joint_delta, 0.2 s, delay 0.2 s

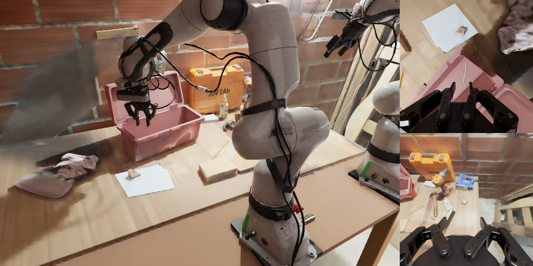R joints -5 -62 -6 -159 -1 124 -9, 353 -337 384, 48 1 -87, -1 -100 -1, 90. L joints -6 23 26 -108 -12 128 -119, 595 465 135, -1 1 -100, 59 81 0, 41. Camera -408 725 633, 78 -41 -48, -47 -88 0

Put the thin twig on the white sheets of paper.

L524584473494445583520499
